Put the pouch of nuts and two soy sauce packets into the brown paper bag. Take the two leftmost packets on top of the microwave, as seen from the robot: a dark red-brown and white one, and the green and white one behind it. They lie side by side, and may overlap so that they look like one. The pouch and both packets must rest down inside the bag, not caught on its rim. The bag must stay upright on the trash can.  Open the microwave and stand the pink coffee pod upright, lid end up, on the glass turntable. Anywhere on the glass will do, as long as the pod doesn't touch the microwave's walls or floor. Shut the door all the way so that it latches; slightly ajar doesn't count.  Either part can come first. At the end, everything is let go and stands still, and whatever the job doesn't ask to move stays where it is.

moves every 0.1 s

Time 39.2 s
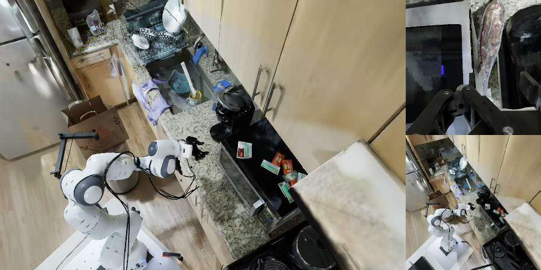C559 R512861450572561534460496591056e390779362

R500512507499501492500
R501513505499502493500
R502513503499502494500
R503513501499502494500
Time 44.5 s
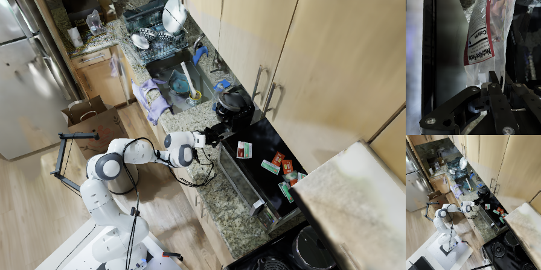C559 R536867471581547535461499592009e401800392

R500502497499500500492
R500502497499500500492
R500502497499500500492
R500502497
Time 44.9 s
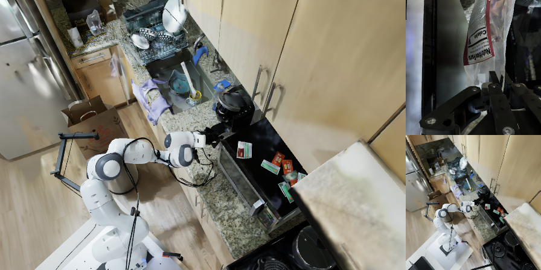C559 R536866471581547535461499592009e401799392

R500502497
R499502497
R499502497
R499502497
R499502497
R491502493
R483501489
R472501483500499500492
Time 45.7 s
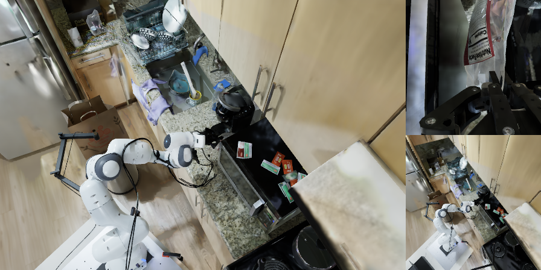C559 R535867470581547535461500592008e401799391

R464501479500498501492
R458501476500495502492
R456501475499493503492
R454501475499491503492
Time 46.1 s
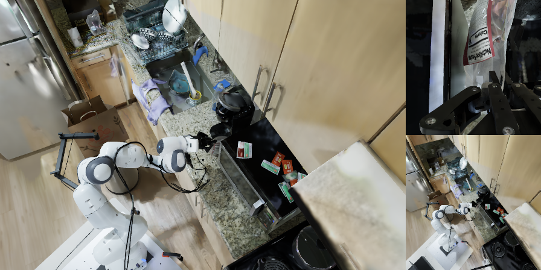C559 R525867463579548537457501590008e393795385

R454501476499490504492
R456501478499489504492
R460501481500490504492
R464501485500491504492
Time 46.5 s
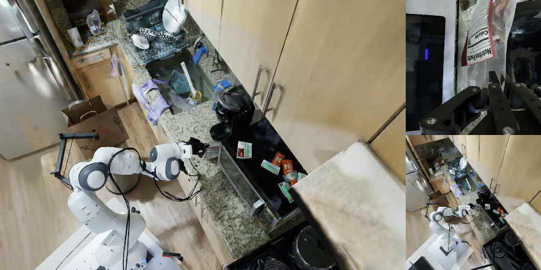C559 R514867456575551542450502586009e389789376

R474500491501493504492
R477500494500494503492
R480500496500494503492
R480500497501495502492
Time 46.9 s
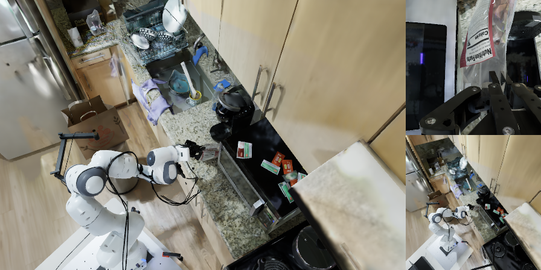C559 R509867453572553545446502584009e389785371

R481500497501495502492
R482500497501495502492
R483500497501495501492
R484500497501496501492
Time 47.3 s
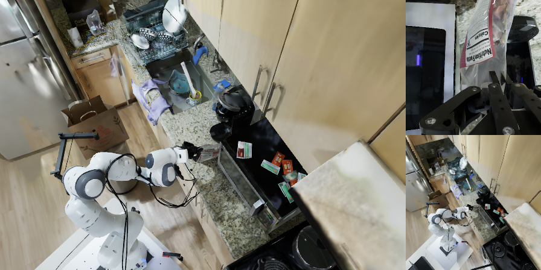C559 R506867451570554547443501582009e389783368

R485499498501496501492
R487499500500497501492e500493488
R490499501
R492499501
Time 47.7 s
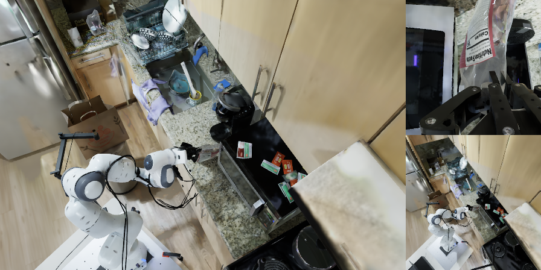C559 R505867451569554549442501581009e389782366

R494499501
R494500501
R494500501
R494499502
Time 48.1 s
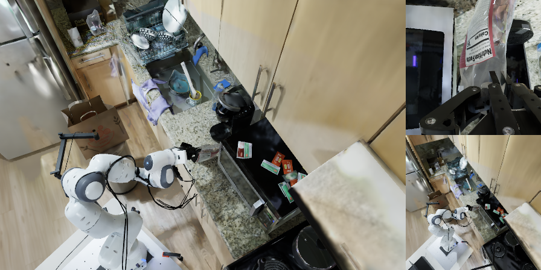C559 R504867451568554549441501581009e390781365

R496499502
R497499502
R499499501
hold
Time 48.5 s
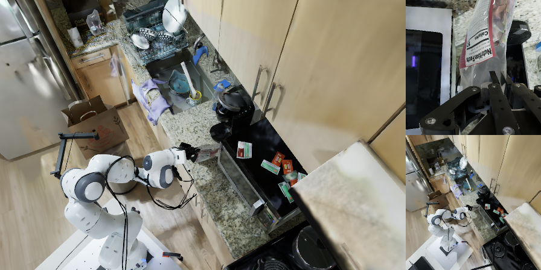C559 R503867451568555549441501581009e389781364

hold
R500499501501500500523
R500499501501500500523
R500499501501500500521
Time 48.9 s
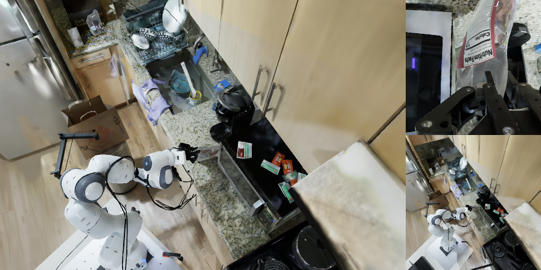C559 R502868450567556549441500580023e390780364

R503496503501500499512
R505492504
R506492503
R506492503
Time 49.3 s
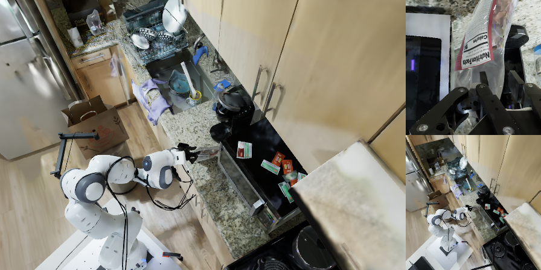C559 R502868451567556550440500580031e390780364

R506493502
R505494501
R503496501
R501498500
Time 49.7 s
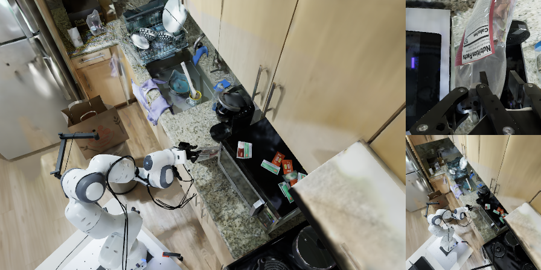C559 R503867451567555550441499581031e390780364

hold
R503499500497502506500
R506498501495503513500
R508497502493505520500
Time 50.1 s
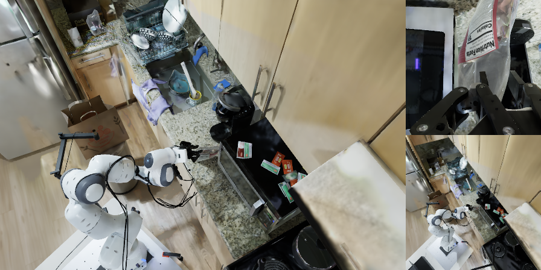C559 R504866451568556547443500582031e390780363

R507499504492504526500
R506505505492503530500
R505511505492502532500
R504516505492502532500
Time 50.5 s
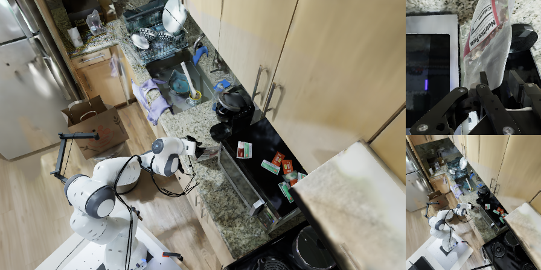C559 R509860451556574537450494587031e404771349

R503517506491502532500
R502515507491502531500
R502512508491502531500
R502509508491503530500
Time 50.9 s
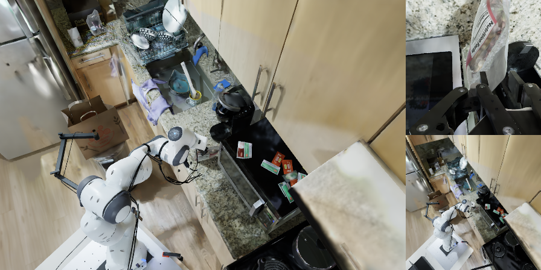C559 R511861452540587529456490589031e417768346

R503508507492503530500
R504508507492503530500
R506508506492504530500
R505509505494503523500
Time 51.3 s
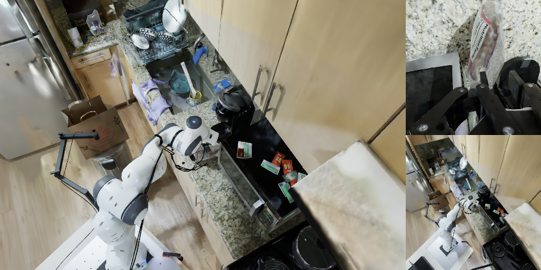C559 R512860453518596520462488592031e431769346

R504510504496502516500
R500513502497502510500
R496513499496502506500
R494512497495502504500
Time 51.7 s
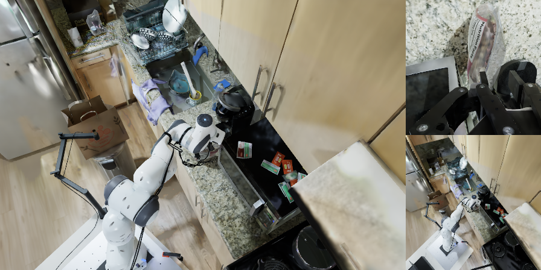C559 R515860455508598520464484592031e441772346

R493511496495501504500
R495509497496501503500
R498507498498501502500
R501504498
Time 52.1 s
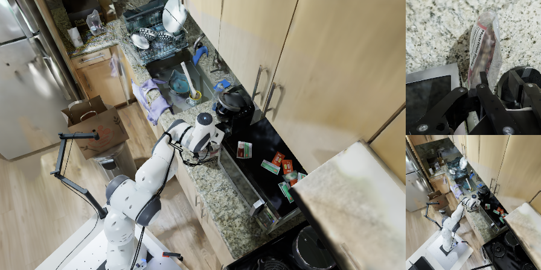C559 R513862454505599516465486593031e443772346

R501502499500500501470
R501500499500500500470
R500499500500500500473
R500499500500500499483
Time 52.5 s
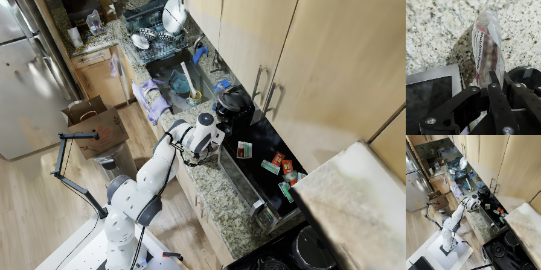C559 R514862454505599516466486593007e443773346

R499499500500500499492
R500499499500500499495
R500499499500500499495
hold
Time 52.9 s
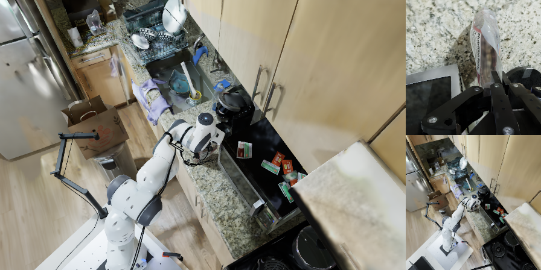C559 R513862454505599516466486593004e443772346

hold
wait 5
R496480500499499499497
R492461500
R485443501498495499497
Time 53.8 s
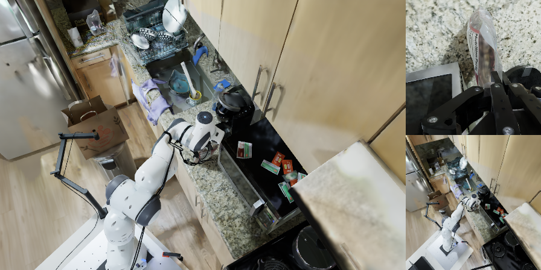C559 R513859454506599515465488593004e441772346

R478431503498493499497
R473428504498490500497
R472429504497488500497
R473431504497487501497
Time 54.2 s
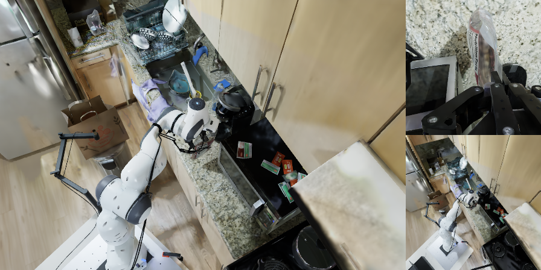C559 R507841454508599512459492591004e434770346

R475433504498487502497
R483452504499490503497
R490471504501493503497
R496487503501495504497
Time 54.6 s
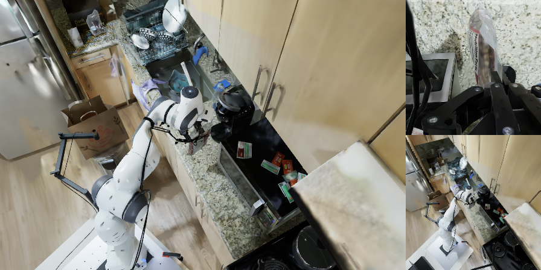C559 R501826455509599510452496588004e431770347

R499495502501496504497
R499497502501496504497
R499496503502496504497
R500496504502497503497
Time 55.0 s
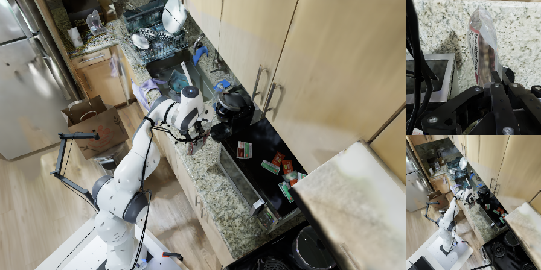C559 R501825455508599510450496587004e431770347

R500497503502498503497
R500498502
hold
hold
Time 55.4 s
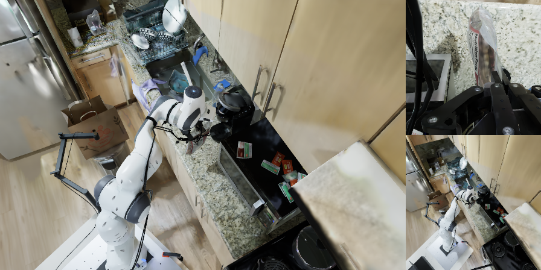C559 R501824455505599511449493586004e433770347

hold
hold
hold
hold
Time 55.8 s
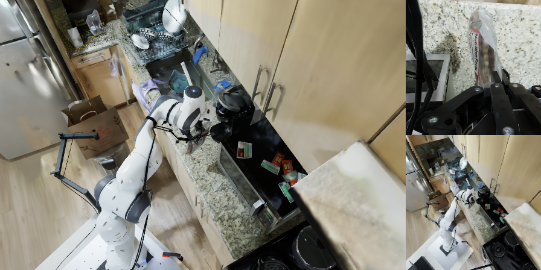C559 R501824456505599511449493586004e433770347

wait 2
R498500501e499500500
R493498509501501500497e500500501
R484494519502501500497e501501503
R473490533504501500497e503502506
R462487546506501501497e506503509
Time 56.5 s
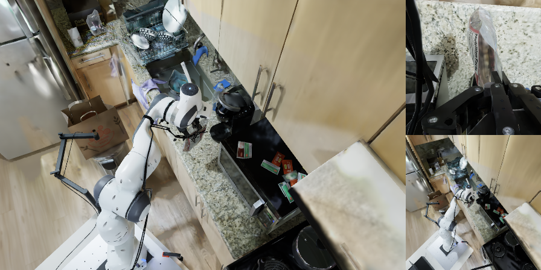C559 R495823460505599513448491585004e433770347

R452485557508501503497e509505512
R444485565509501504497e512507517
R435485572510501505497e513509522
R425487577510501506497e513511527
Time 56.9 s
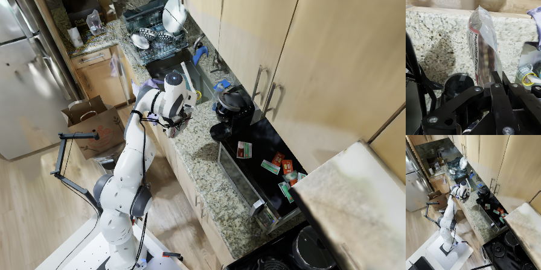C559 R475817476500598520447483583004e433771351

R415488579510502507497e511513533
R406491579509502508497e507515538
R398494577508502508497e501517543
R389497573506502508497e495519546
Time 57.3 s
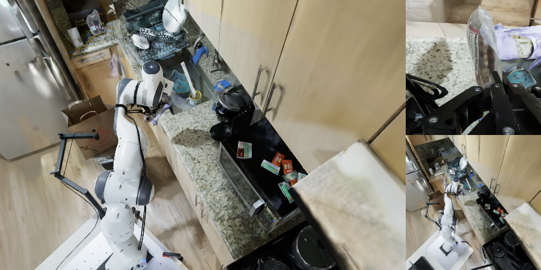C559 R448813493493596527448474581004e433773358

R382500567505502508497e489521548
R376502560505502508497e482522548
R374505552504502508497e476523546
R375506543503502507497e470523543
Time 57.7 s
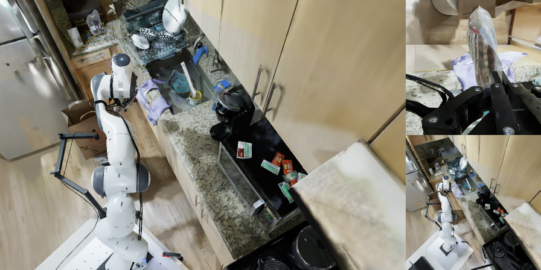C559 R403813507482594529450466580004e426778370

R377508535503503506497e466523540
R382508528502503505497e463523535
R391509521502503505497e463522530
R403509516502502504497e464520525
